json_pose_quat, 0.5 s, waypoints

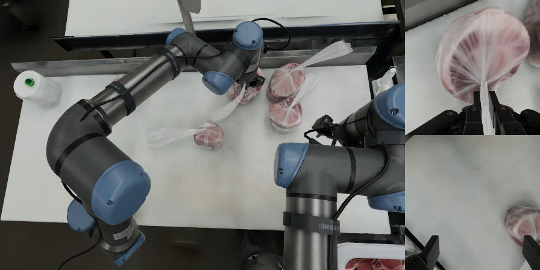R 443 -328 300, -1 0 -100, 28 96 -1, 87. L 608 -28 118, 0 0 -100, -2 -100 0, 12. Camera 230 -133 1004, 16 20 -97, 36 -92 -13
{"right": {"position": [0.443, -0.328, 0.300], "rotation": [0.003, -0.143, -0.990, 0.003], "gripper": 0.087}, "left": {"position": [0.608, -0.028, 0.118], "rotation": [0.000, 1.000, -0.010, 0.001], "gripper": 0.012}}

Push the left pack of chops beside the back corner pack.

{"right": {"rotation": [0.004, -0.143, -0.990, 0.003], "gripper": 0.088}, "left": {"position": [0.609, -0.031, 0.115], "rotation": [0.000, 1.000, -0.015, 0.001], "gripper": 0.027}}
